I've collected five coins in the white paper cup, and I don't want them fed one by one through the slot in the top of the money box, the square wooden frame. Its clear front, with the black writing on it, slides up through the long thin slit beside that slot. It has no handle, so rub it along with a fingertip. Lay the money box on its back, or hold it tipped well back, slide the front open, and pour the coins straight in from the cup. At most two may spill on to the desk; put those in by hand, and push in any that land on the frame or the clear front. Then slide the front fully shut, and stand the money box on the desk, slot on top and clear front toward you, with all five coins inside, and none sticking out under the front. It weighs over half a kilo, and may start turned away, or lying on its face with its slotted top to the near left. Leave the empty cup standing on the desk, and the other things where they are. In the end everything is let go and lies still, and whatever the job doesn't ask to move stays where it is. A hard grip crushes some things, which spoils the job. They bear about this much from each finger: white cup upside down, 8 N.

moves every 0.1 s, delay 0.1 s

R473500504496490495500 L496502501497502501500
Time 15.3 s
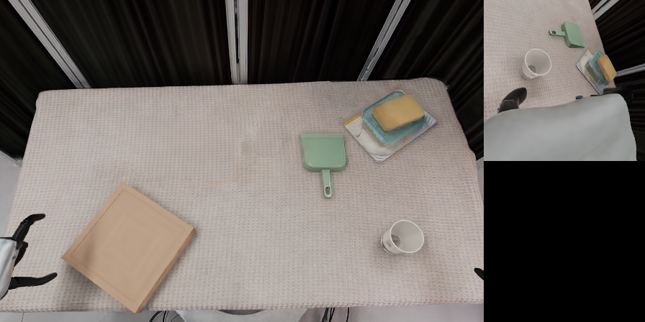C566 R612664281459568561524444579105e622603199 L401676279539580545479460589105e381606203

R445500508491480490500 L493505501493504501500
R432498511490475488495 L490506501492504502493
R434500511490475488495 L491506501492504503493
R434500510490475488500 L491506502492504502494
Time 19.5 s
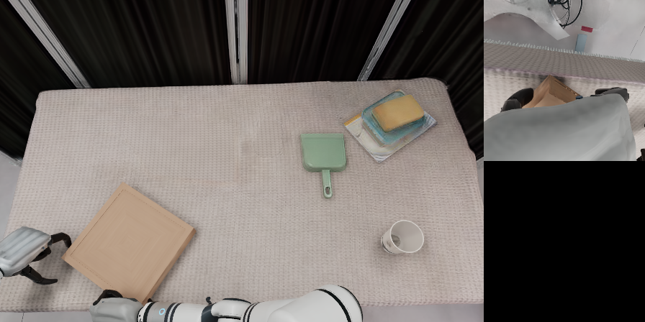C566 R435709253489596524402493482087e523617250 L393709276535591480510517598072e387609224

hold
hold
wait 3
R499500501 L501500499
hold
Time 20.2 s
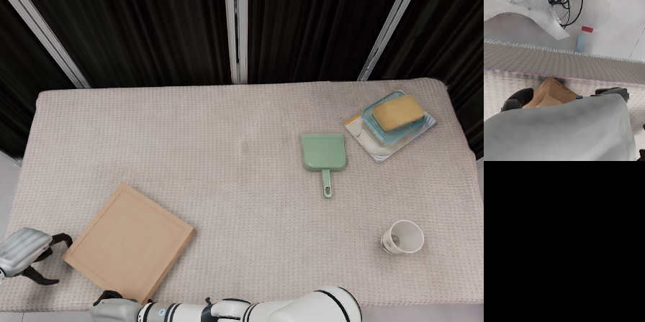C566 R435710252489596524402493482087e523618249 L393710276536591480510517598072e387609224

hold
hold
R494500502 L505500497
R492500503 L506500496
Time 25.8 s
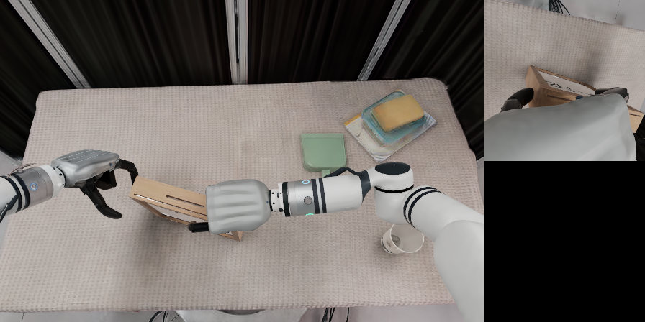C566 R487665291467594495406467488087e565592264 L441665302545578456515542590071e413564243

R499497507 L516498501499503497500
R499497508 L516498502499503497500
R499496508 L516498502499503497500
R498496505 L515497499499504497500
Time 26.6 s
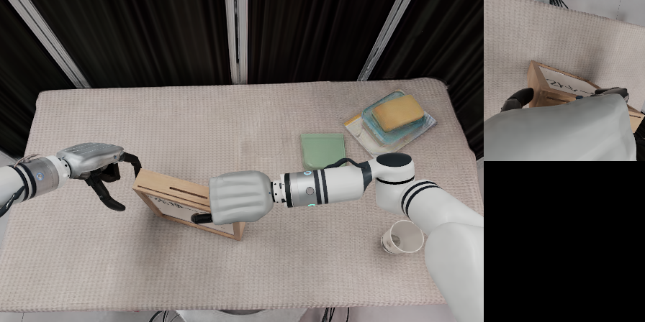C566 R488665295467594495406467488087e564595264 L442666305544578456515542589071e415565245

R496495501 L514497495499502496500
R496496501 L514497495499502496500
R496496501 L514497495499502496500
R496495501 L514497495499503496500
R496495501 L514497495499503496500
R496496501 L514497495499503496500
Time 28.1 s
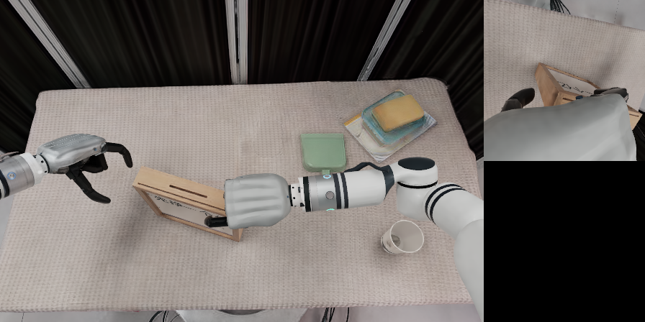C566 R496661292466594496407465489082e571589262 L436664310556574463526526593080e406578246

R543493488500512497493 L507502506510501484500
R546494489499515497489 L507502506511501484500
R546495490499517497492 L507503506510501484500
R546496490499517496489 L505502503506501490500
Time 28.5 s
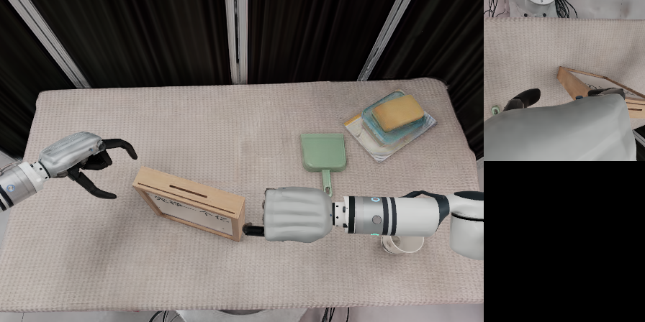C566 R513659286469595501405469505066e583578256 L438664313571565474530505595080e400594244

R546497490499517496492 L503502499502501497500
R528498495500510498500
R510499499500504500500
hold
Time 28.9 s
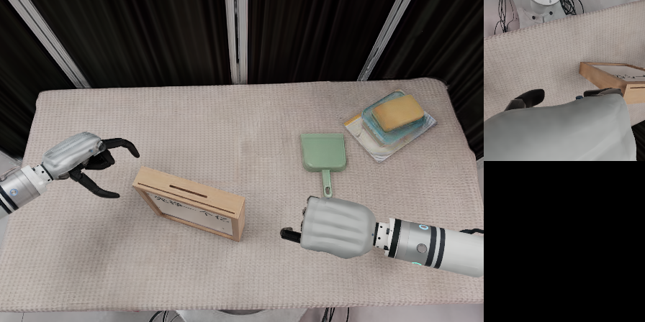C566 R527658283473596506406473521055e592571249 L439664313575562476531500595080e399601244

hold
hold
hold
hold
hold
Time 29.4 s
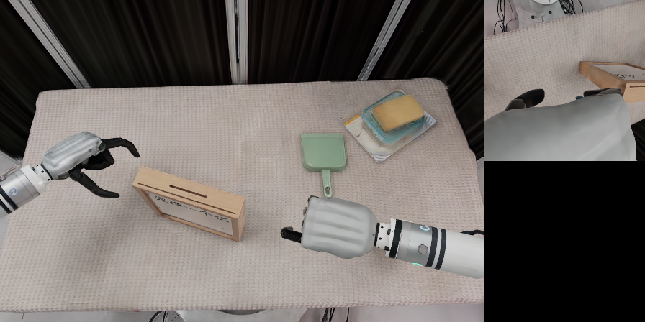C566 R527658283473596506406472522055e592571248 L439664313575562476531499595080e399601244

hold
L509510498500499502500
L518520497500499503500
L520518495
L517514496
L510508497499500500460
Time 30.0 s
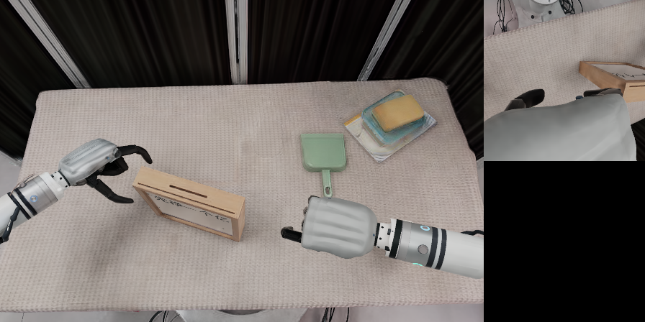C566 R527658283473596506406472522055e592571248 L445671312573565477531500595080e400601245

L504502499499500500460
L500500501500500500460
L500500500500500500460
L500500500500500500462
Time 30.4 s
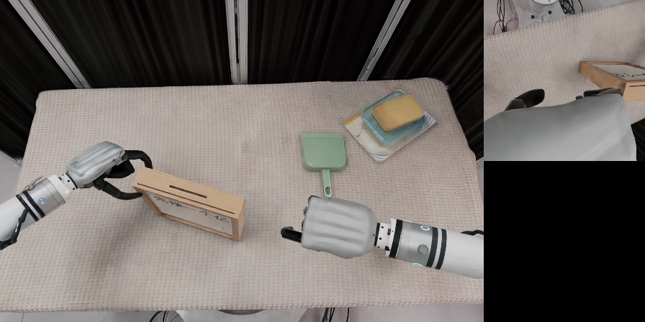C566 R527658283473596506406472522055e592571248 L447672312573564476531500595043e400601245

L499500500500499500462
L499500500500500500462
hold
hold
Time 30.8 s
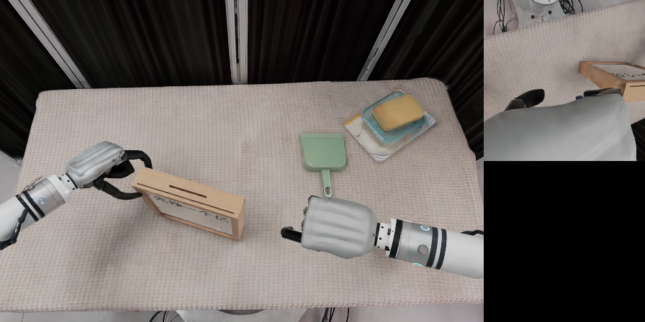C566 R527658283473596506406472522055e592571248 L447672312573564476531500595043e400601245

hold
hold
R490511501502505498487 L503499504494497500490
R480521501505511496487 L506498508489495500490
R475526498503512496486 L508497510488494500490
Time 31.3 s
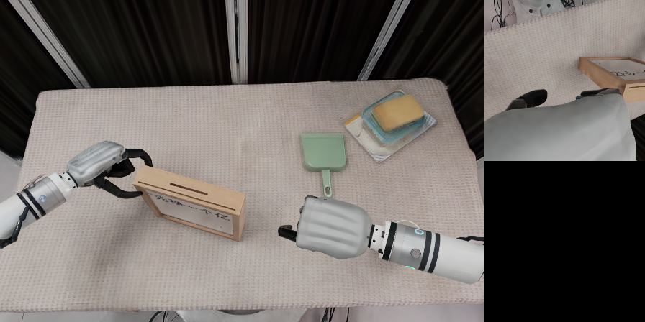C566 R524660284475596513407473525044e592573249 L447672313574563475528506596043e401599246

R477526499502512497491 L508497509488494500490
R477524498501510498491 L508499509485492499490
R477522497499508499494 L508501510483490498490
R477520498500506500494 L507503510483489497490
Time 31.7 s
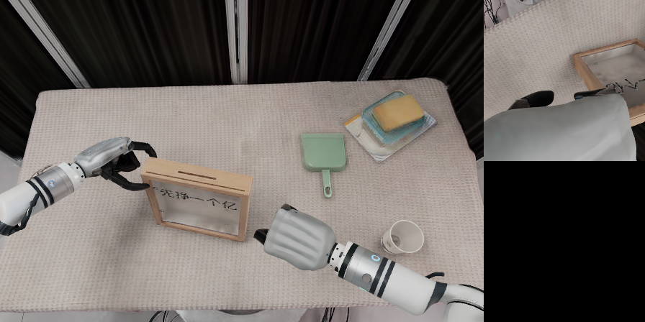C566 R515670284483596522410476537026e591583253 L450672316578556470518526595043e405593249

R477518497500505500500 L506504509484489497490
R477517497499504500500 L505506508484488496490
R476516497500503500500 L504507507484488495490
R478515499501503500494 L503510504485488495490
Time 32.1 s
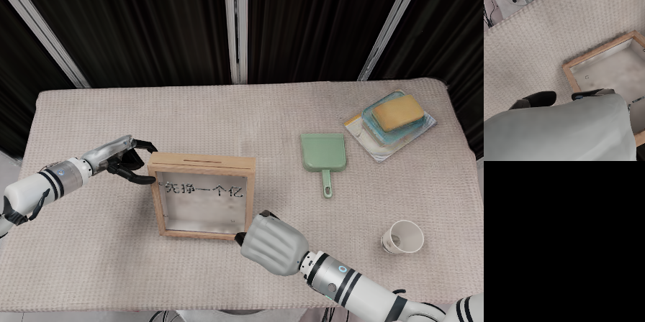C566 R506677284486596525412476542021e586594258 L451675319586543472503549587044e410590252

R479515498500503500494 L502511503485488495490
R479514499 L501513502485487494490
R479514499500501500500 L501514500486488494490
R480513499 L500516498486488494490
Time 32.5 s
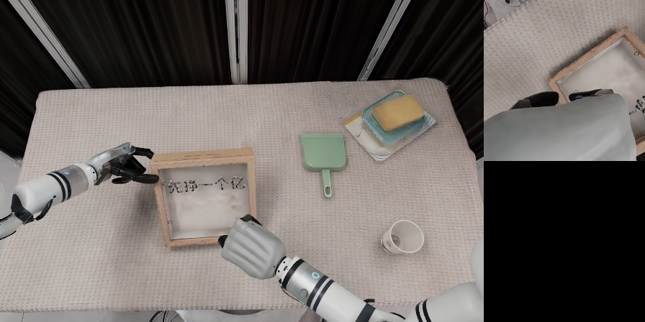C566 R498683283487596526414476545014e578604261 L451681320594530482493568573044e414591255

R479514498500502500500 L500517497486488494490
R479514499500502499496 L500518496486487493490
R479514498500501500500 L500519494486488493490
R479513498501501500500 L499522491484490494490
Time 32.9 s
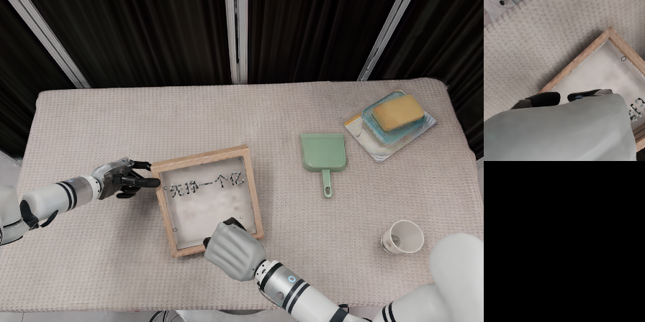C566 R490688283489596527415477547009e570611262 L450689319598517496487583555044e417595257

R479514498501501499500 L500525489483492495490
R479513498500502500495 L503524489485496496490
R480513498500502500495 L505522489487498496490
R487508497 L503512492493500498490
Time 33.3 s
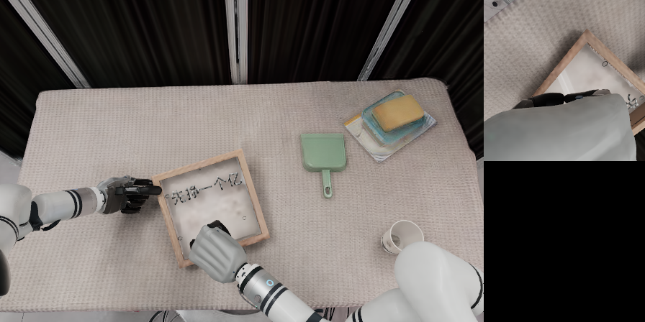C566 R482693283490595529416477549000e562618261 L449698316599510506489594532043e421603258

R495503498 L502504495
hold
hold
hold
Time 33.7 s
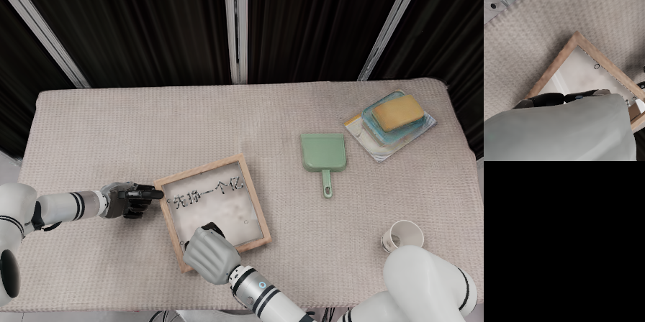C566 R480695283491595529416477549000e560621260 L450700314599509505490595529043e422606258

hold
R498511502
R498522506
R498527506
R498527506
R498517503
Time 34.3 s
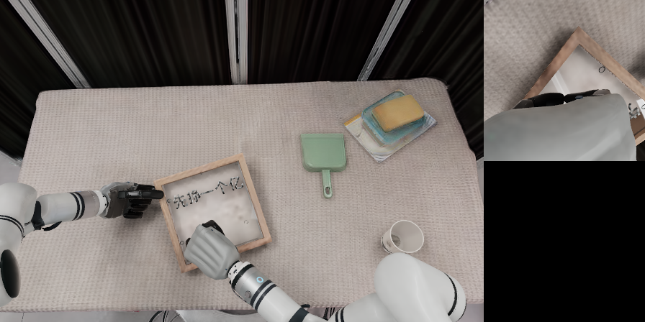C566 R479703286490595529416476550000e558625258 L450700314599509505490595529043e422606258

R499508500
R499504500
R500504500
R496501509
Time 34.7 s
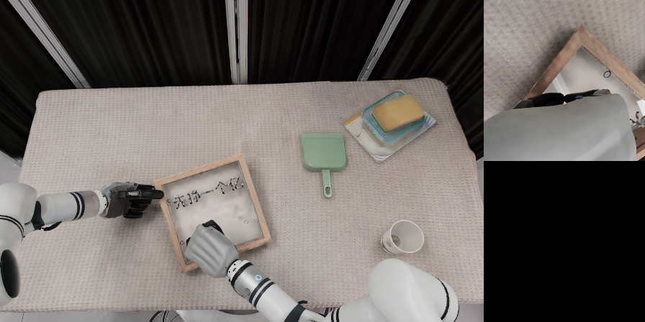C566 R479707287490595529416477549000e557627257 L450700314599509505490595529043e422606258

R493498520
R492495524
R493495522
R493494521
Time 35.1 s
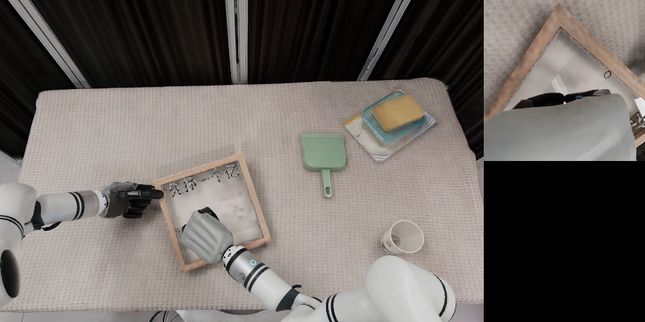C566 R476705295490595530416476549000e556625258 L449700314599509506490595529043e422606258

R493494522
R493494523
R493493522
R493493522
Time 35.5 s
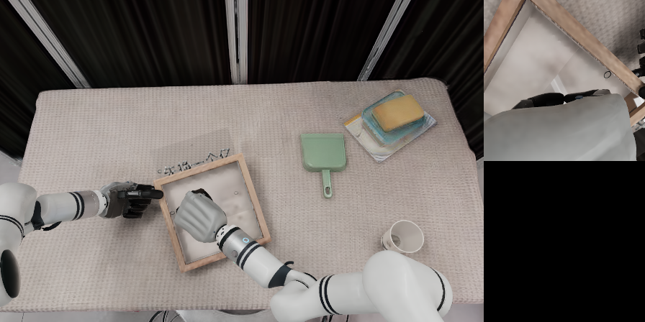C566 R472702304490595529416476549000e553622259 L449700314599509506490595529043e422606258

R493494522
R496496514
R497497511
R496498513
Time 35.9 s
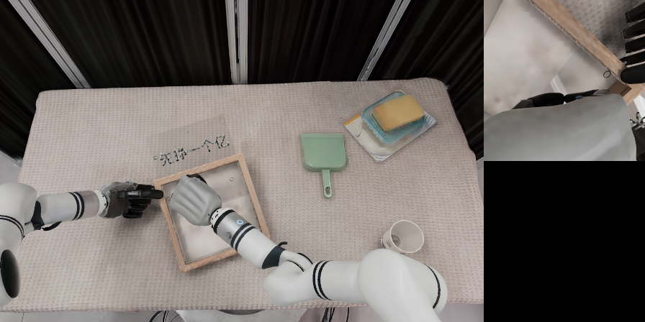C566 R470699311490595529416476549000e551620260 L449700314599509505490595529043e422606258

R496498512
R497499509
R500493502
R502487496
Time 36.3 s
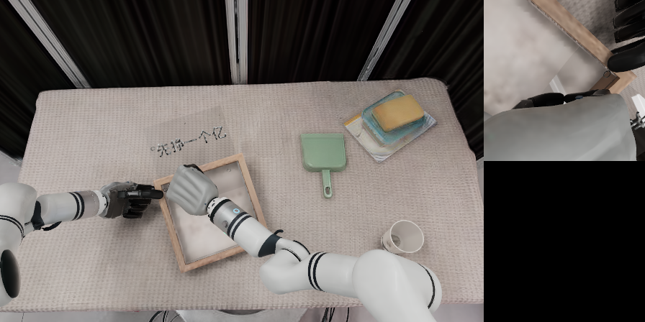C566 R468698315490595529416477549000e549619260 L449700314599509505490595529043e422606258

R501489498
R500496503
R500502501
R500503500
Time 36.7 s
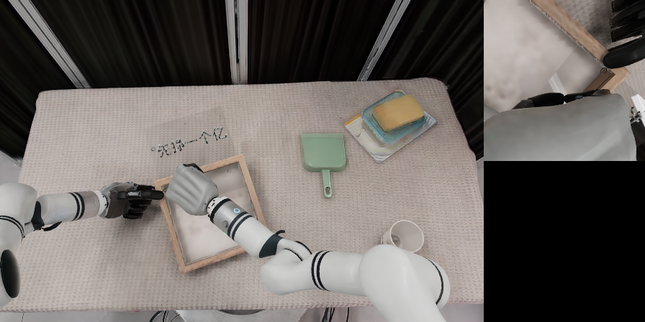C566 R469695315490595529416477549000e550616261 L450700314599509505490595529043e422606258

R500500500
R500500500
hold
hold
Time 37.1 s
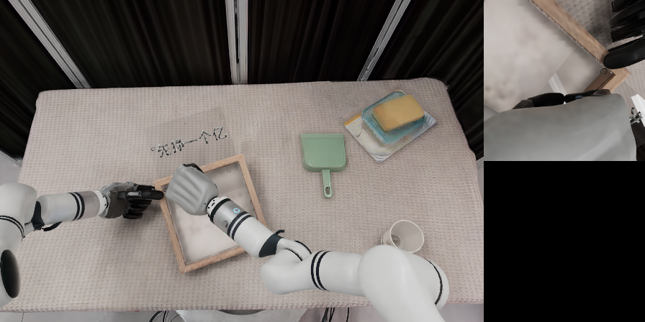C566 R468695315490595529416477549000e551615261 L450700314599509505490595529043e422606258

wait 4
R508483496500500501514
R516465492500501501505
R538466494497507507507
R553475492493510512509
R566489490491513515519
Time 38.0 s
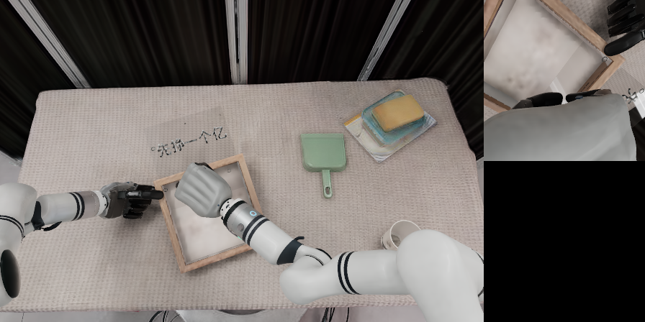C566 R478685311485596525420473554006e562608263 L449700314599509505490595529043e422606258

R570494490491515517518
R572499487490515517524
R571497487490514517518
R571498486490514517525
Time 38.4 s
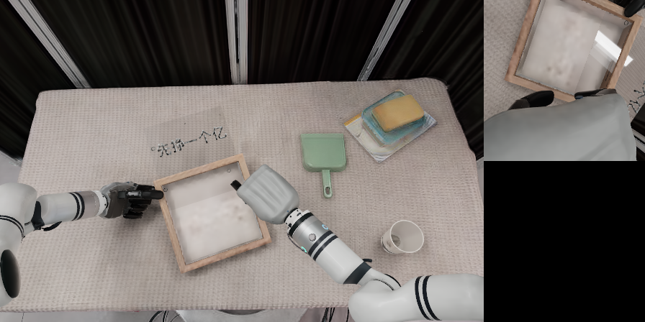C566 R505682306465592515441466573031e587609255 L449700314599509505490595529043e422606258

R571498486491515516519
R570498485491514516525
R570498485490514517519
R571500485491514515524
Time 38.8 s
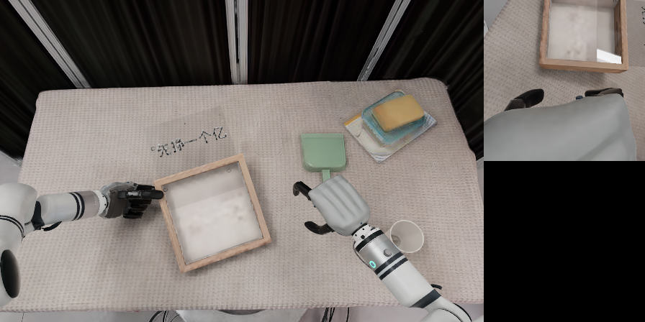C566 R533680300443582510468467589061e606608241 L449700314599509505490595529043e422606258

R570500485491514515518
R567505485491513515518
R564509485491512513512
R559515484491511513508
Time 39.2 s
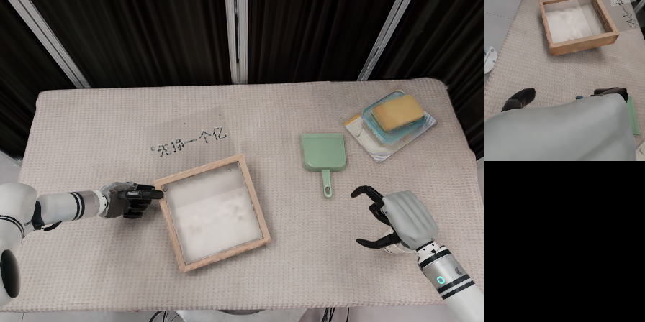C566 R558680296428568511491475596083e615605229 L449700314599509505490595529043e422606258

R556519486492511512505
R549523486492510511500
R544523487493509511500
R535519489495507509500
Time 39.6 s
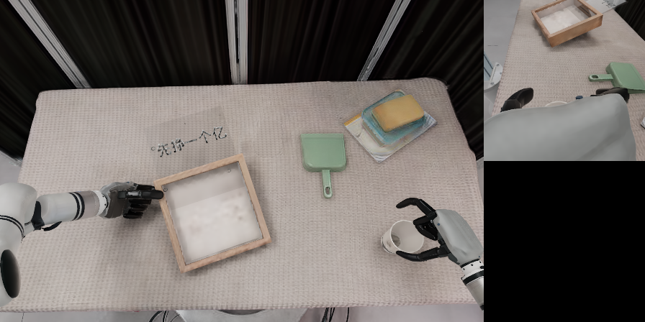C566 R584688291417553517513490599088e617610221 L449700314599509505490595529043e422606258

R527515490496505507500
R522512492496504506500
R521512493496504505500
R511508495498502503500
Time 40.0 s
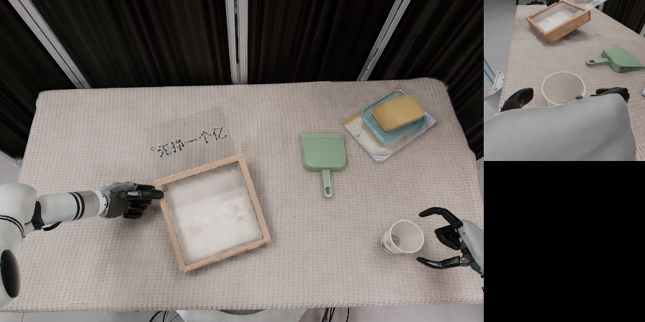C566 R596694289413545521523498597088e616617218 L449700314599509505490595529043e422606258

R502504497
R498501498
hold
hold
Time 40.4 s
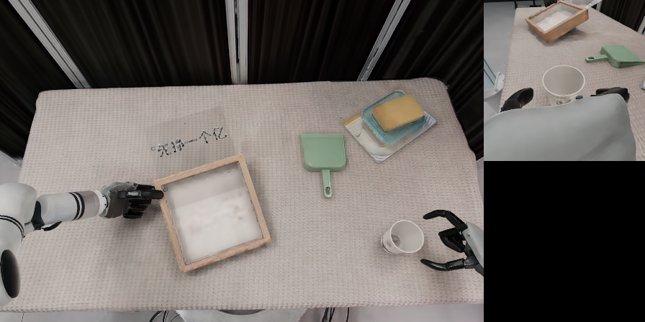C566 R598695288413544521524500597088e615620217 L449700314599509505490595529043e422606258

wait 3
R494511502
R487523503
R485524504
R487519504
R489514505
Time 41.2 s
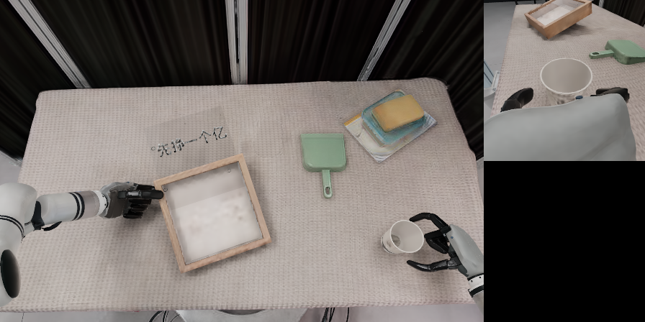C566 R593703288412544521523500597088e612626218 L450700314599509505490595529043e422606258

R489512504
R495506504
R499501502
R501499502500501499468
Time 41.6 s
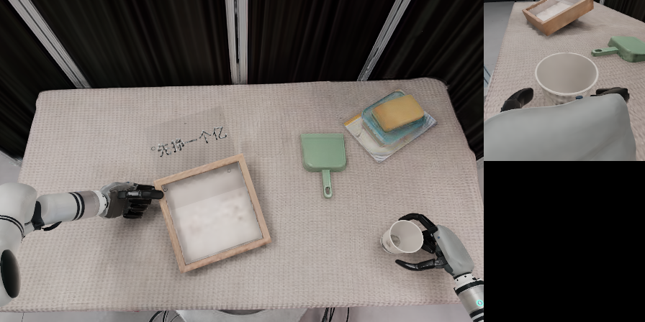C566 R590707289412543521523500597088e610630218 L450700314599509505490595529043e422606258

R501499502500501500468
R503499502500500500488
R502499502
hold
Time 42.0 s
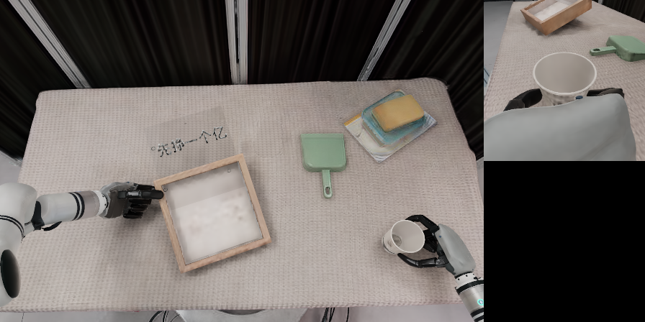C566 R590707290413544521524500597062e610630218 L450700314599509505490595529043e422606258

hold
hold
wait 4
R501483500
R501465500
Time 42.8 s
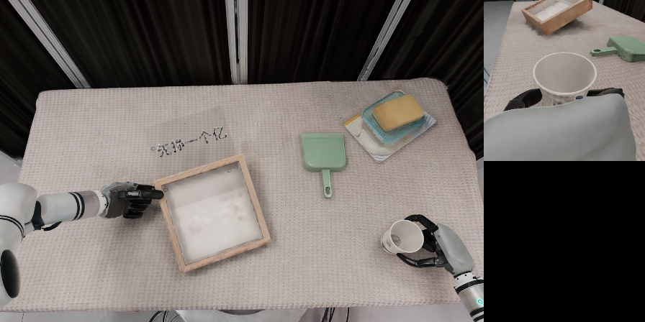C566 R589706289413544521523500597062e611628219 L450700314599509505490595529043e422606258

R494455505502496498500
R484456508503492495500
R464466514506482492500
R451475518508475489500
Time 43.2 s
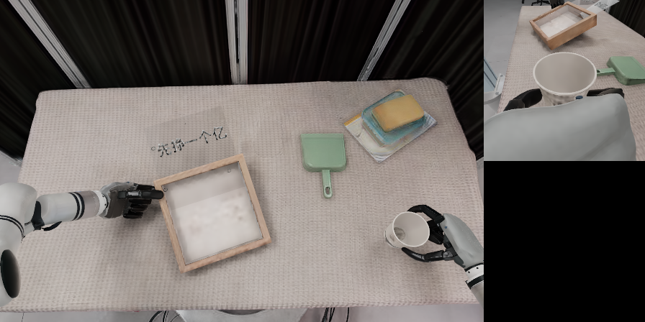C566 R584690291413548514514496599062e616612223 L450700314599509505490595529043e422606258

R441481519509471487500
R441483519509471486500
R441484519509471486500
R442484520509471486500
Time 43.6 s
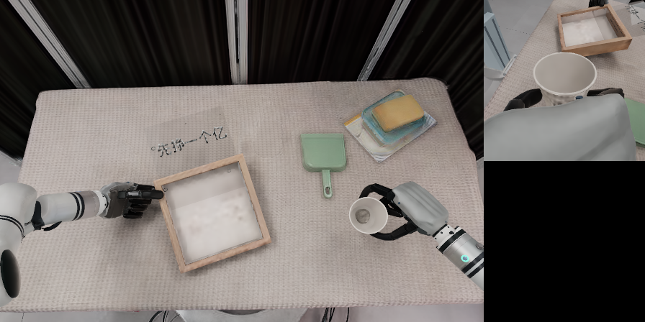C566 R561681299423563488472484595062e610604236 L450700314599509505490595529043e422606258

R441484520509470486500
R440484520509470486500
R439488517512471487500
R440491514515472487500
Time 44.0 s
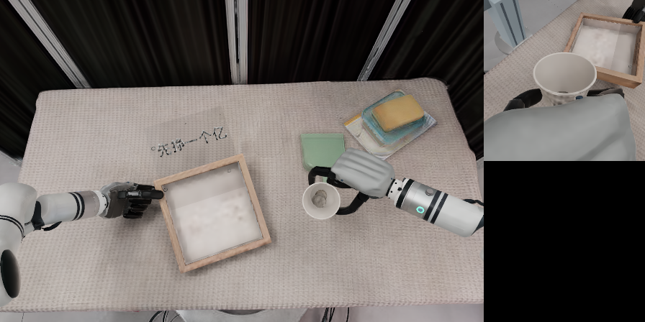C566 R537675308447579471433482572062e597597251 L450700314599509505490595529043e422606258

R443497508520476489500
R446500506524480492500
R450505503525483494500
R453506502527485496500
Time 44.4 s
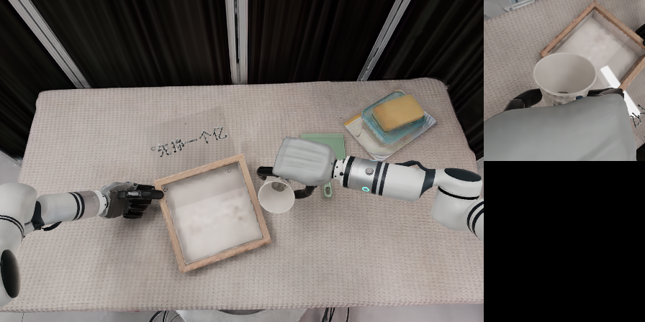C566 R515673312468594486411475539062e583597259 L450700314599509505490595529043e422606258

R454508500526485497500
R454508499526486496500
R455508500527486496500
R456508499525486497500
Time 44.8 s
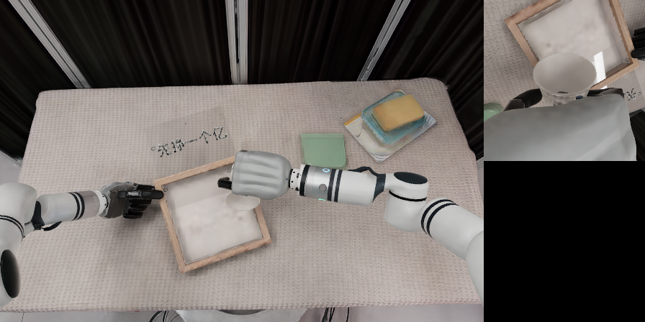C566 R496676313473594521405471507062e576603262 L450700314599509505490595529043e422606258

R469509496524490498500
R480510491521494500500
R492512489518499501500
R496512488517500502500
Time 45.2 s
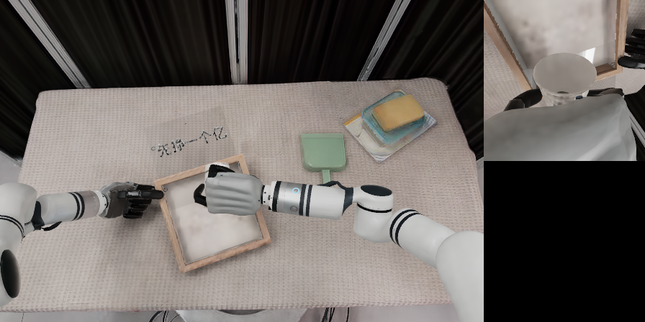C566 R485679312471581550404475484062e572611261 L450700314599509505490595529043e422606258

R497509489513501503500
R496507489512501503500
R494503489511500503500
R493502488510500502500
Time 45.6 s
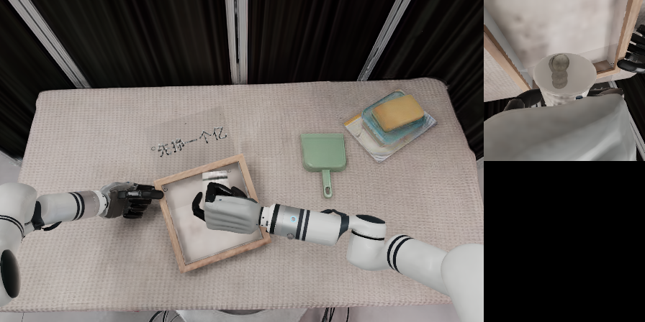C566 R484681309469567568405476479062e576619258 L450700314599509505490595529043e422606258

R492500489510500502500
R492501489510500502500
R492501489510500502500
R492501489510499502500
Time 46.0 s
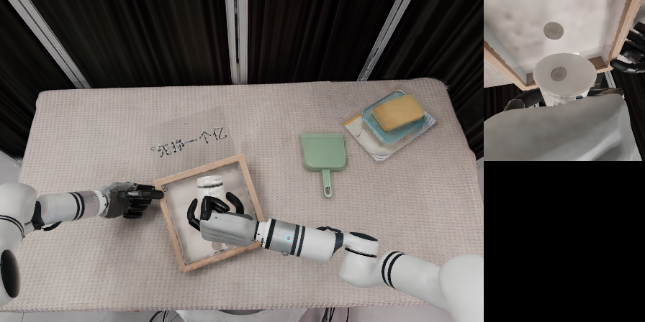C566 R482681306467555577406478476062e576625255 L450700314599509505490595529043e422606258

R492501490511499502500
R493500490511500502500
R492500489510500502500
R493500490510500502500
